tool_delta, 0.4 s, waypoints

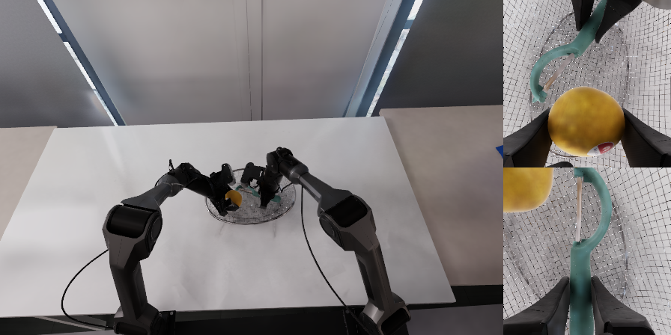R 22 873 481, -19 98 4, 27 2 96, 20. L -86 864 459, 58 81 7, 27 -11 -96, 59. Camera 923, -2 83 56, 100 2 0

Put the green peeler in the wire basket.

R501506510502502497480 L486502508497497498459
